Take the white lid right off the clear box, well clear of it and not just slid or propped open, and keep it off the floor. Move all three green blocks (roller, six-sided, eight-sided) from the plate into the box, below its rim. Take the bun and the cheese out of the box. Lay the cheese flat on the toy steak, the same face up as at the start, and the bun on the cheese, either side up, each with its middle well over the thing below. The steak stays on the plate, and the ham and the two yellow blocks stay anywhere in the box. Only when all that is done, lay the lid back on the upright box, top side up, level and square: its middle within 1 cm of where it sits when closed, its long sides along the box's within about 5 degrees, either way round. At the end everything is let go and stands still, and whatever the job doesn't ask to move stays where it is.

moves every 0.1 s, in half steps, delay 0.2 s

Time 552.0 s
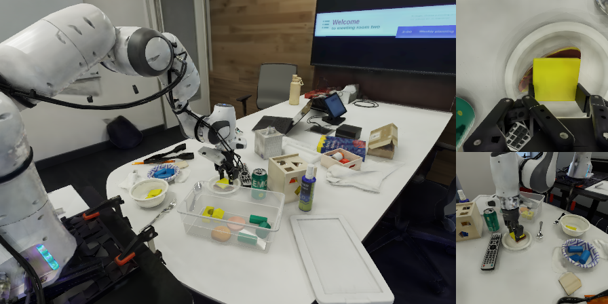C526 R498656481500600500433500574055e444513410

R498500498500500500516
R498500498500500500516
R498500498500500500516
R498500498500500500509
hold
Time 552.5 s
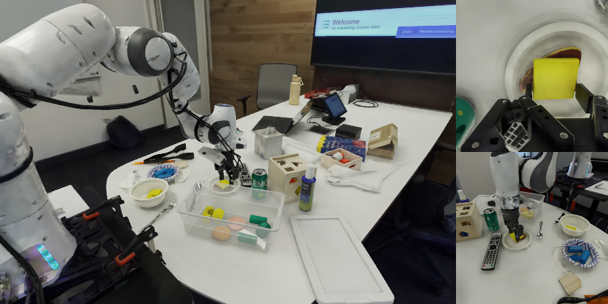C526 R498656481500600500433500574065e444513410

hold
hold
hold
hold
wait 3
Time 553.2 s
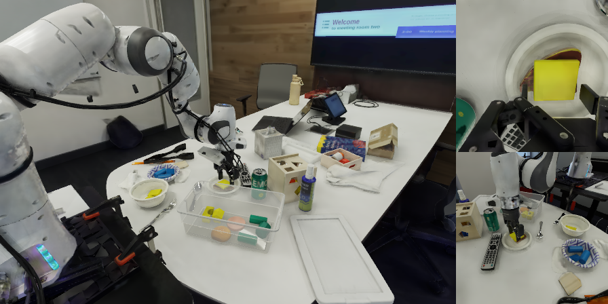C526 R498655481500600500433500574070e444512410

R500472500
R502442500
R500398498500498500500
R497364492498496502500
R492362451496488504512
R485372412494478505512
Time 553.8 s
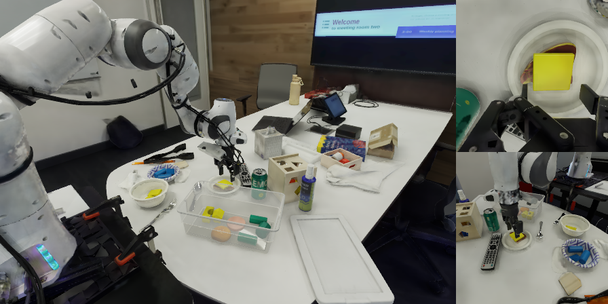C526 R499648482501600501433500574070e443507409

R484414386494478505509
R482452376494480505500
R480478378496482506500
R483492414500484504500
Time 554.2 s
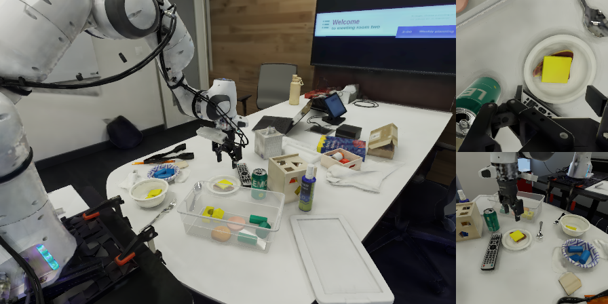C526 R499630472500600498428501569082e441492402

R486496425502484504500
R488496427502484502500
R491496419504484502500
R493494437504488500500
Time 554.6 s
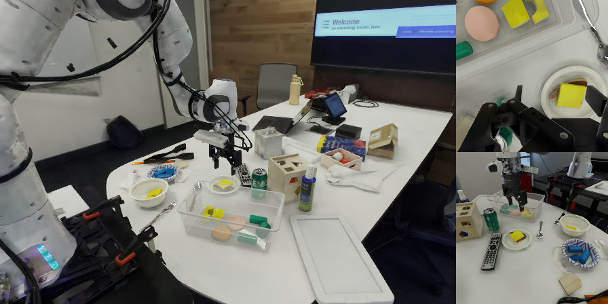C526 R497629457498600494424502565082e441484396

R496494433504486500500
R494492429504486500500
R495492421504484502500
R497492438504488500500
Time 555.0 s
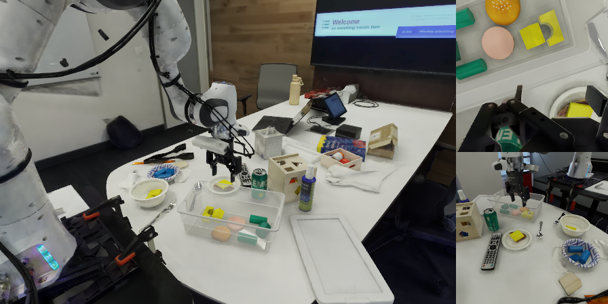C526 R495629444497600493420502561082e441479391

R499492436504486500500
R500492432504486500500
R499492422504484500500
R501492438504486500500
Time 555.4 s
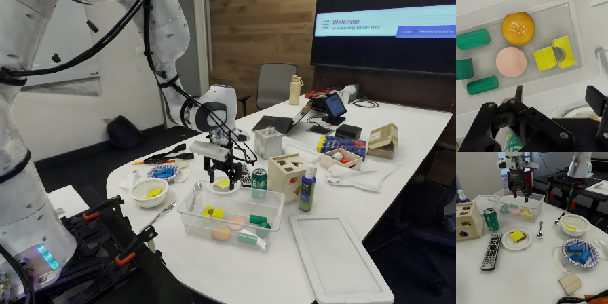C526 R494629432496600492417501556082e441476386

R504498434502486500500
R503502438502484500500
R505504440502484498500
R507506446504484498500
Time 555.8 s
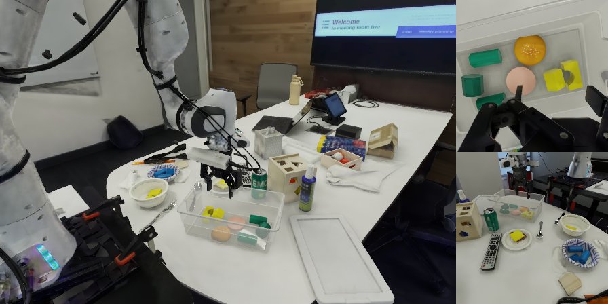C526 R493630421495599490414500552082e441473382

R509502461504488498500
R512508475504490498500
R513512485504490498500
R515516491504492496500
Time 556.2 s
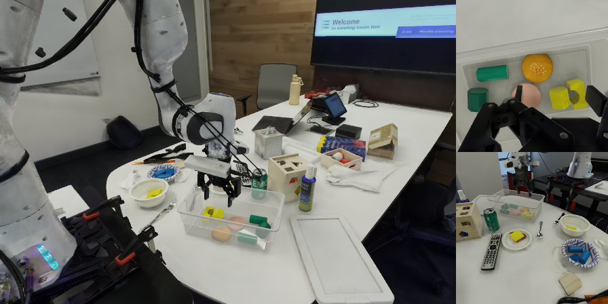C526 R492631412494599489412500547082e442472379

R517518493504492496500
R518520496504492498500
R518524496504494498500
R520526496504494498500
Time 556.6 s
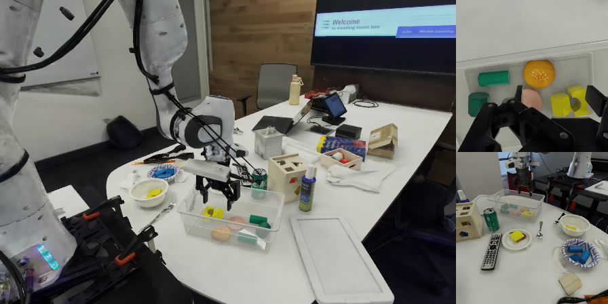C526 R491632409494599489411500545082e443472378

R520528498504494498500
R520524502504494498500
R522520504504496496500
R521516508504496496500
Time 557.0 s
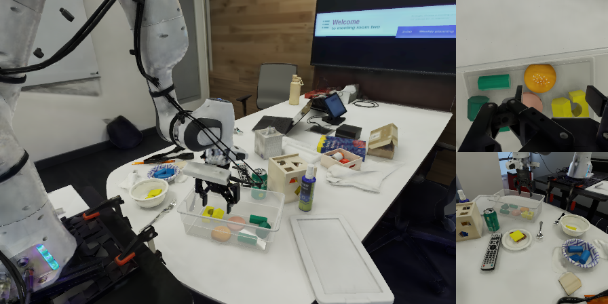C526 R490634407494599489410500544082e443472378

R521514508504496496500
R521514508
R521514508
R519512508
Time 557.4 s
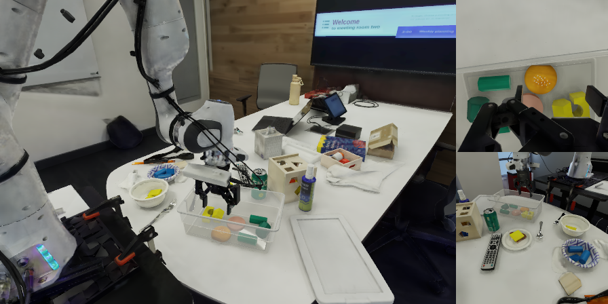C526 R491634407495599489410500543082e444473378

R516510505
R511506507
R507504507
R501502506
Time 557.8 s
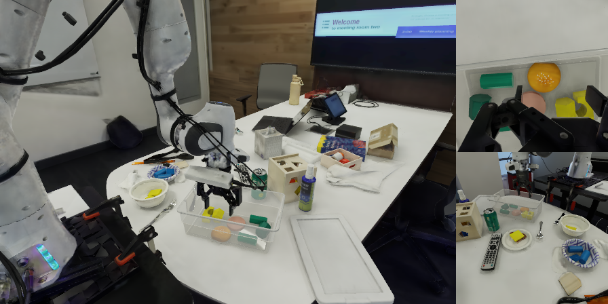C526 R493636407496599490409500542082e445474378

R499500506
R496498504
R496498502
R496498500
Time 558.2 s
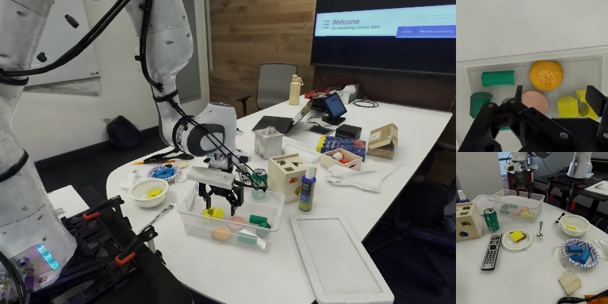C526 R494636407496599491409501542082e446475378

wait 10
R498520498
R498542498
R500566500
R504584502
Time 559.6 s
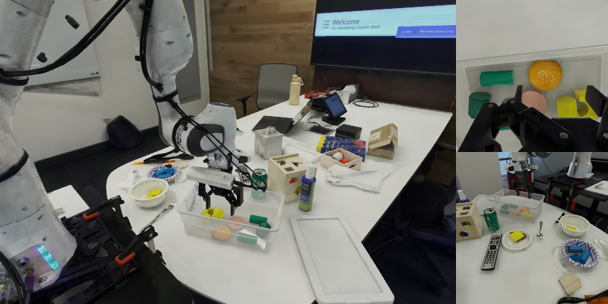C526 R493637407496599491409500542082e446475379

R510570505
R516570505
R522562506
R522558506
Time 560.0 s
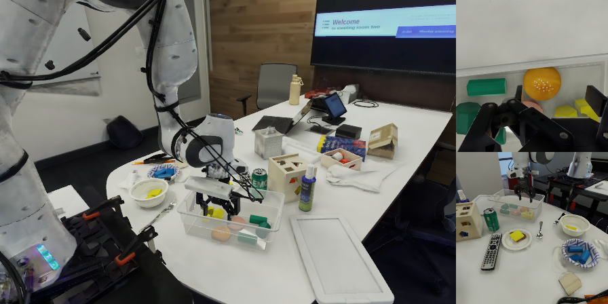C526 R491645407494599491409498541082e450481381

R522548504
R522544502
R522538502
R522536502
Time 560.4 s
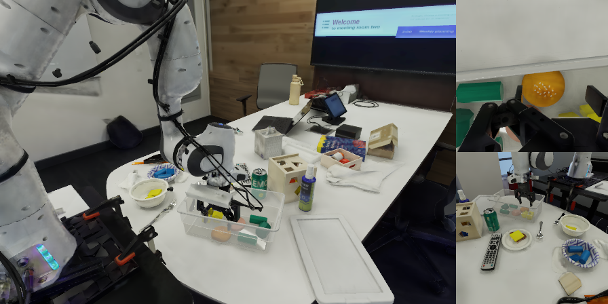C526 R491652407494599491409498541082e453486383

R520534502
R520532500
R518532500
R518532500
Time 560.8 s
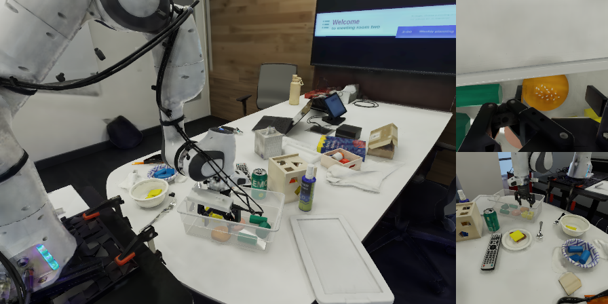C526 R491655408494599491409498541082e455489384

R518526500
R518520502
R520516502
R520512500
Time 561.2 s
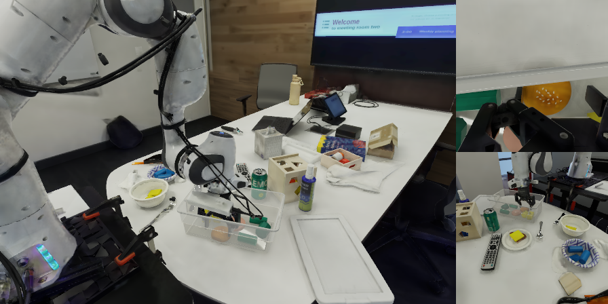C526 R491658407493599491409498541082e456491385

R518512500
R516510499
R514510499
R508508501
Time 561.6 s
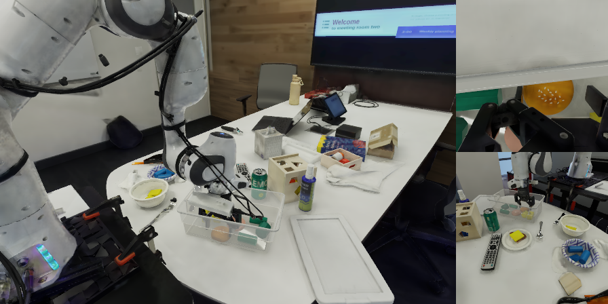C526 R492658407494599491409498542082e456492385

R504506502
hold
hold
hold
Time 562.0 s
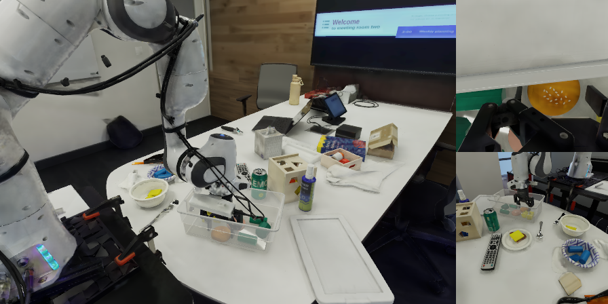C526 R493660408496599491409500542082e456493386

hold
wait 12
R500496500500500502460
R500496500500500502460
R500496500500500502460
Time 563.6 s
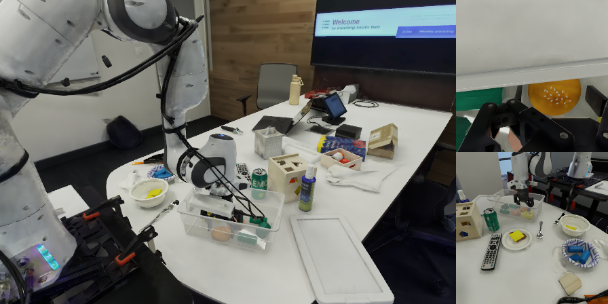C526 R493660408496599490409500542081e456494387

R498496500500500502460
R498498500500500502460
R498498502500500502460
R496498502500500502460
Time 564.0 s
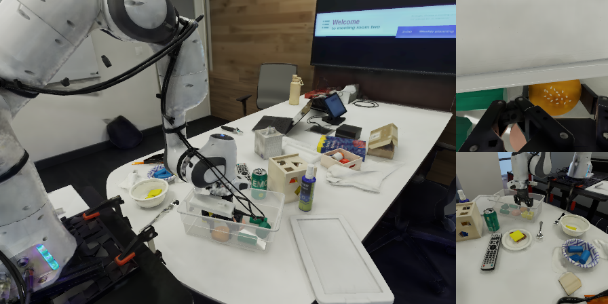C526 R494660407496599491409500542068e456494387

hold
hold
hold
hold
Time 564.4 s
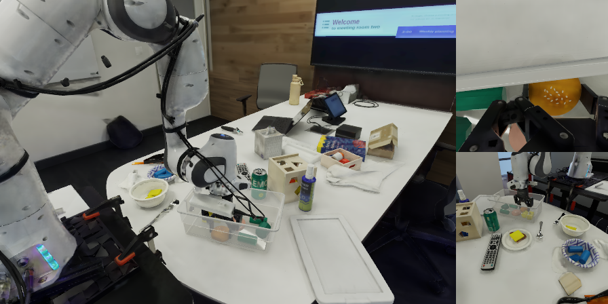C526 R493660408496599491409500542068e456493386

R500474498
R500446498
R500404498
R496370498
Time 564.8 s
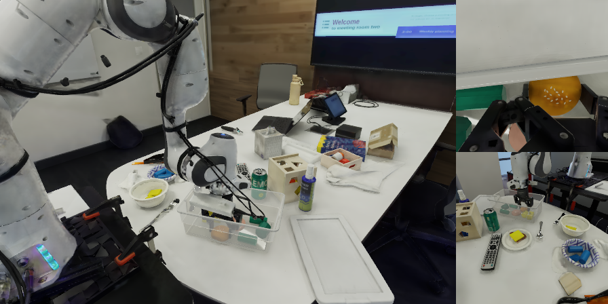C526 R493659408495599490409500542068e456492386

R492348499
R488336501
R485350531
R483368561
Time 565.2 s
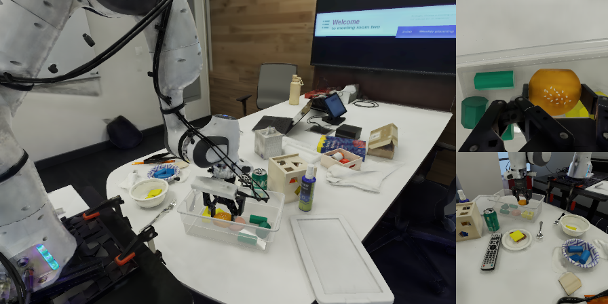C526 R495643409495599490409500542068e450481381

R483414585
R482454599
R487484605
R493504610
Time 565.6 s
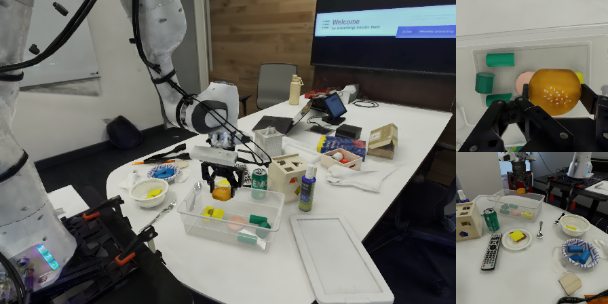C526 R495623416496599490408501540068e440469376

R499514612500506502490
R502520615500506502490
R505526589502506502490
R504528591502506502490
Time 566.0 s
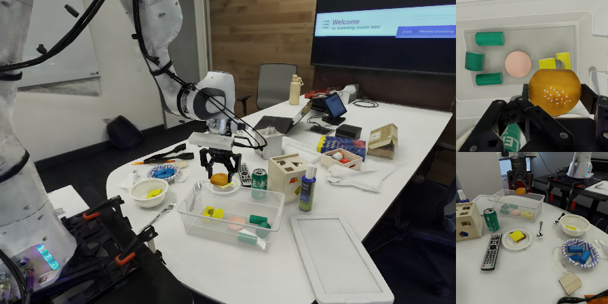C526 R493619430497599490408501539068e438469379

R504526595502508502490
R503524609502508502490
R500524590502508502490
R498524594502506502490
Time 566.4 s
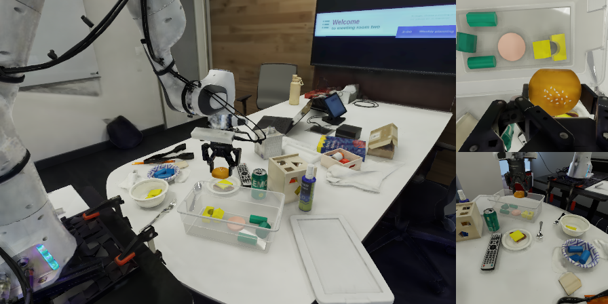C526 R494619441497599490408501539068e439472384

R500526598500506502490
R501526610500506502490
R498526592502506502490
R498536594502506502490
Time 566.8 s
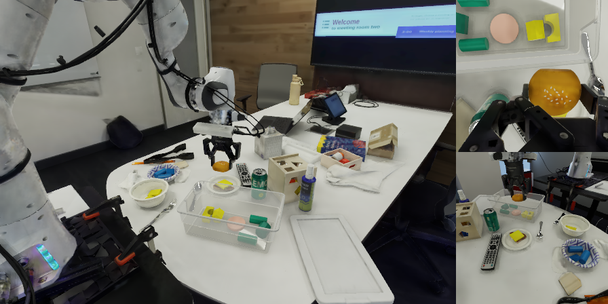C526 R495619452497599490408501539068e440476389

R498546596502506504490
R499552606502506504490
R497574602502506504490
R496596594502506502490
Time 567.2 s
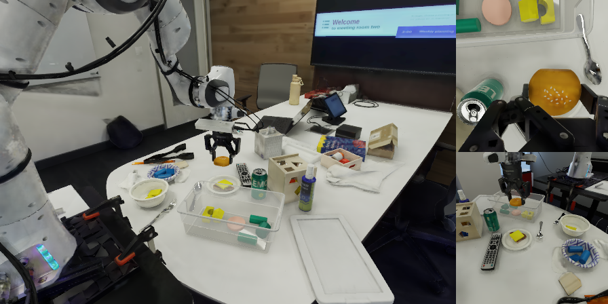C526 R495620463497599490408502539068e441482394

R495610582500506502490
R495622562500506502490
R498618546500506502490
R499608534
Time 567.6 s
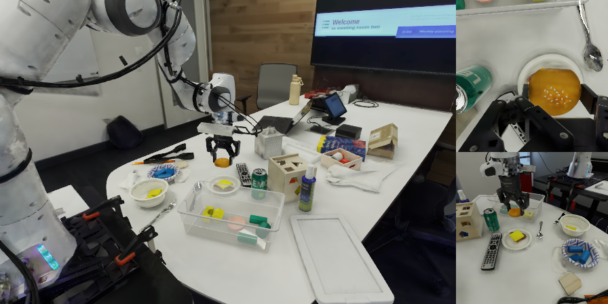C526 R495629473496599490408501539068e443491400

R501594530502506498490
R504572528502506496490
R504562528504504496490
R502556526502504496490
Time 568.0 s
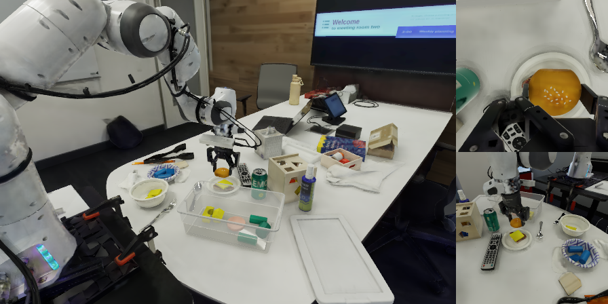C526 R494641474494599489408499540068e446501404

R502554524502504496490
R500552524502502496490
R500552522502502494490
R498550522502502494490
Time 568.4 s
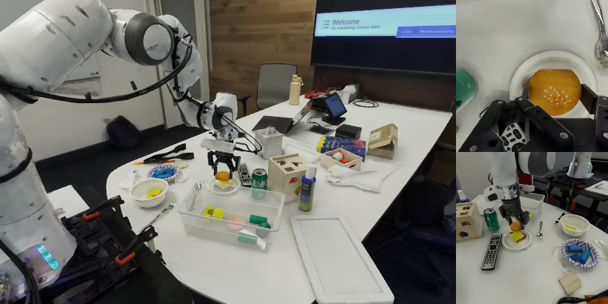C526 R495645475494599489409499541068e447505405

R498550522502502494490
R498546520502502494490
R500540520502502494490
R500536520502502494490
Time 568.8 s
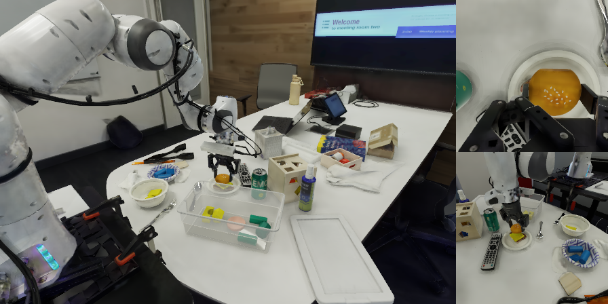C526 R495648475493599489409498541068e447508406

R500532520502502494490
R500530520502502494490
R498528520502502494490
R498528518502502494490
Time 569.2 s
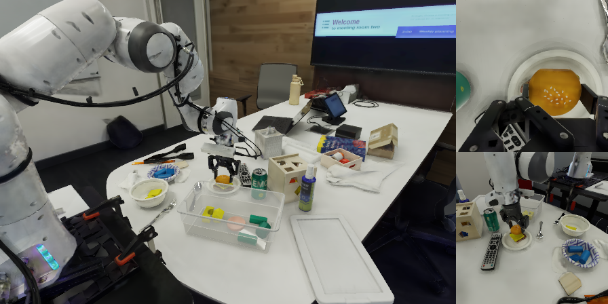C526 R495650475493599489409498541068e448509406

R497526516
R495520512
R499510508
hold
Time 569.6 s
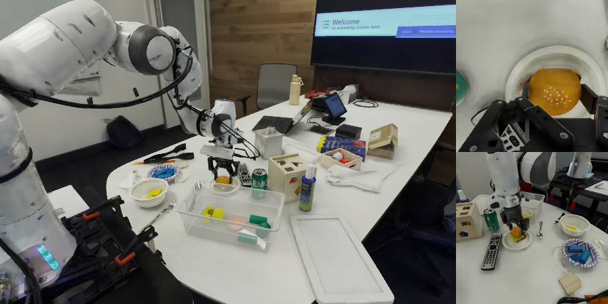C526 R494653477496599490409500541068e447511408

R504494500
R502494498
R498496496
R496496496
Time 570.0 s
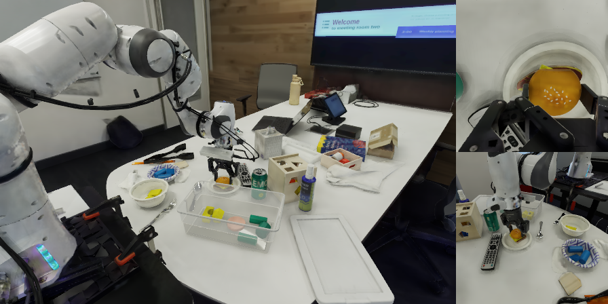C526 R495654478496599490409501542068e446513409

R496496496
R496496496
R496496496
R496496496
R496496496
R494496496
R494496496
R494496496
R494496496
R494496498
R496496498
R496496500
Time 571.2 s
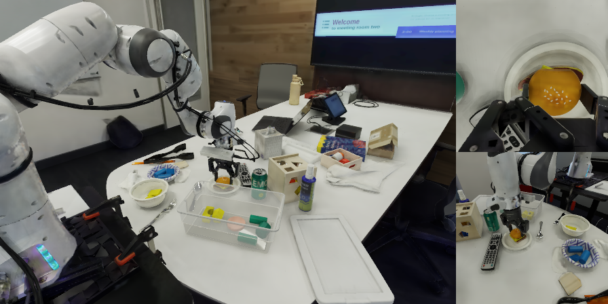C526 R495654478496599490409501542068e446512409

hold
hold
hold
hold
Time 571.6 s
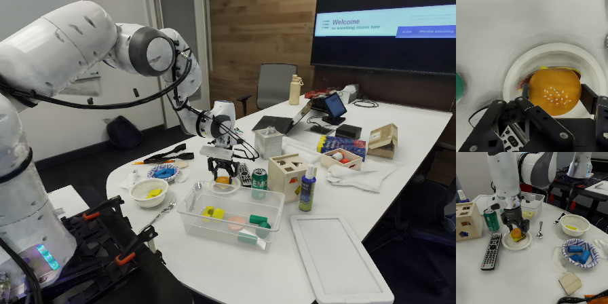C526 R494653478496599490409500542068e446512408

hold
R502502500500500500514
R502502500500500500510
R502502500500500500510
hold
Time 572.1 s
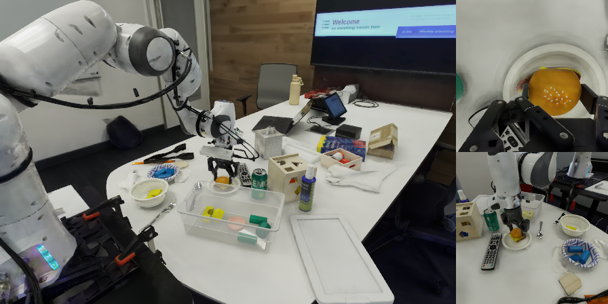C526 R494653478496599490409500542071e446512408

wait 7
R500472502
R500442502
R500408500500514500500
R498384496500530500500
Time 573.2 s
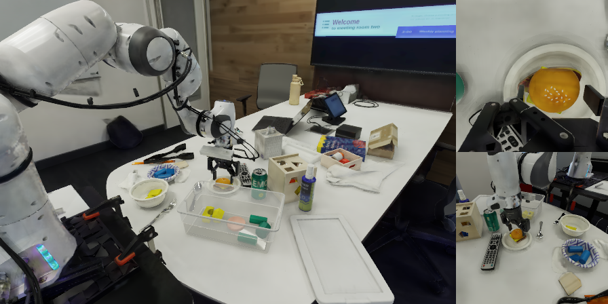C526 R495652478496599490409500542078e446511408

R499378486502544500500
R500380478500552498500
R507394464500556498468
R514406455498558498468
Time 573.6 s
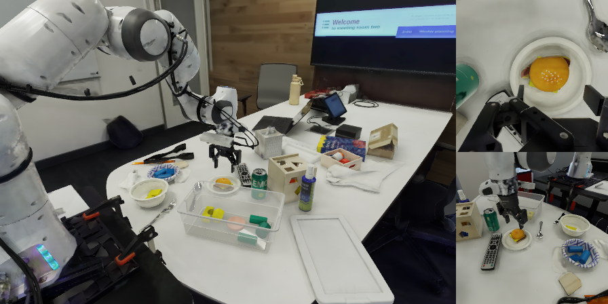C526 R496638480494600492415499553078e445502406

R527420444498560496471
R535428437498560496480
R544440431498560496490
R550446426498558496500
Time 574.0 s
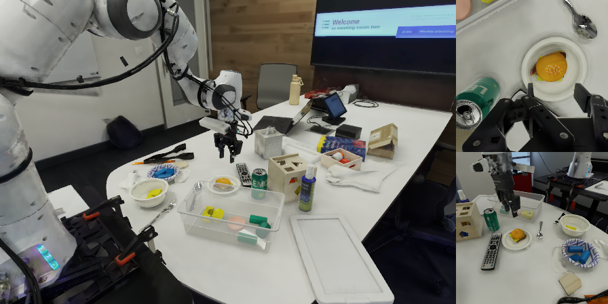C526 R500624475493600495432499574052e443492401

R537462441498544498500
R539466441498542498500
R541468441498546498500
R536472451496540496500
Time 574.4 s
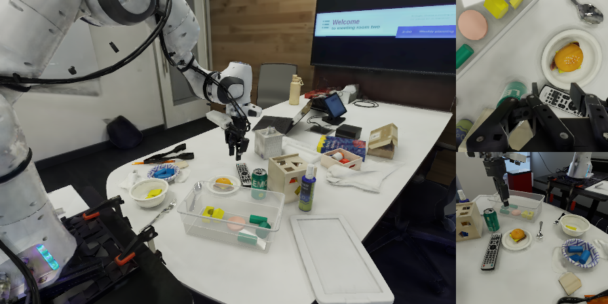C526 R508617466493600496452500588047e443486397

R541468445498542496500
R545464442498546496500
R538468449498540498500
R543466443498542498500
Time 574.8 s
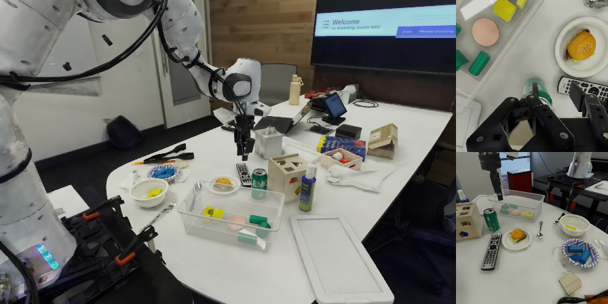C526 R515613459494600497470501595047e443484394

R547464442498546498500
R540470451498540498500
R545468448498542496500
R549466444500546496500
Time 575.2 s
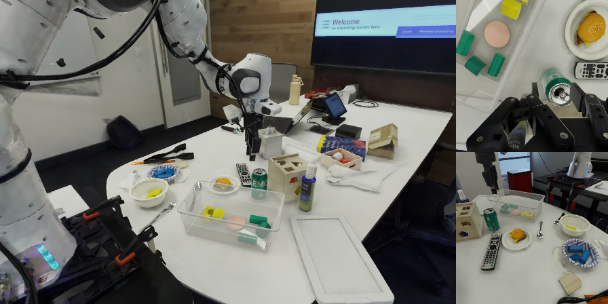C526 R522609451494600497488502599047e444482391

R542470453500540496500
R547466448500542498500
R551464446498546498500
R544468456498540498500
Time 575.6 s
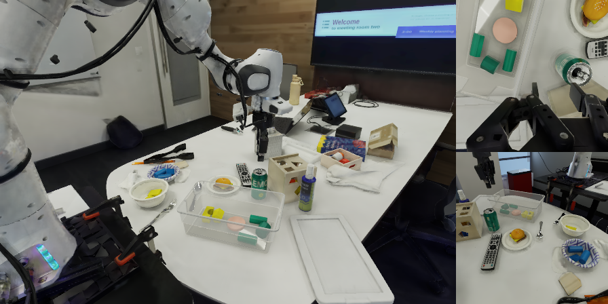C526 R529605443495600498507502600047e445480388

R550466454498542496500
R556464453500544496500
R550468460500540498500
R554466454500542498500
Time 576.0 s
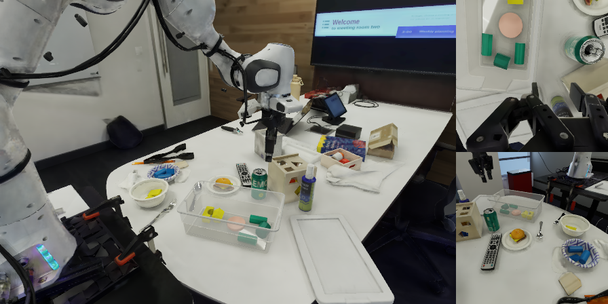C526 R536601435496600499526503597047e446479386

R560464451500546496500
R552468460498540496500
R556466457498542496500
R560464455498544498500
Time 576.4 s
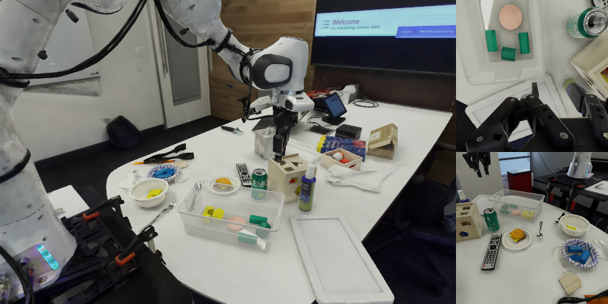C526 R543597427496600500544502590047e447479383

R553470462500540498500
R560470457500542498500
R564472455498544496500
R559478463498540496500
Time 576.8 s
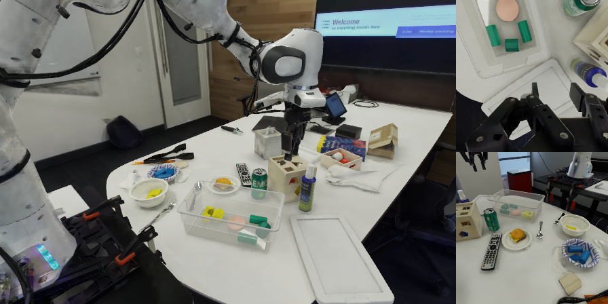C526 R550592419497600500560502580047e448479381

R559480467498538496500
R555486473498534498500
R552488474498532498500
R550490478498528498500
